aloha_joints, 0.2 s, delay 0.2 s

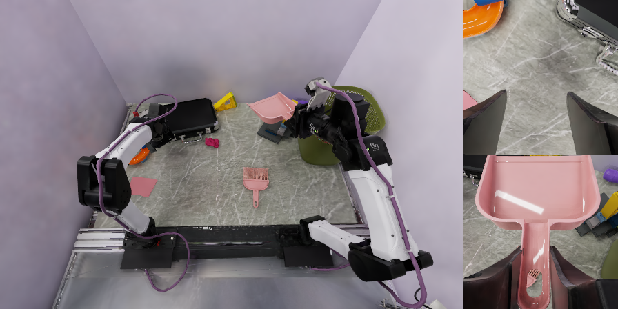R joints 13 62 84 -45 -13 -4, 291 -199 379, 82 43 -38, 46 -89 -3, 26. L joints -7 96 74 -43 -22 -44, 378 297 119, 43 32 -84, 65 -76 5, 66. Camera -122 7 858, 52 -3 -86, -2 -100 2
[-0.126, 1.683, 1.286, -0.749, -0.380, -0.770, 0.74, 0.230, 1.091, 1.466, -0.789, -0.231, -0.070, 0.30]

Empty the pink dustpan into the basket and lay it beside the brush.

[0.025, 1.813, 1.456, -0.827, -0.312, -0.707, 0.75, 0.538, 1.010, 1.376, -0.910, 0.198, 0.161, 0.00]
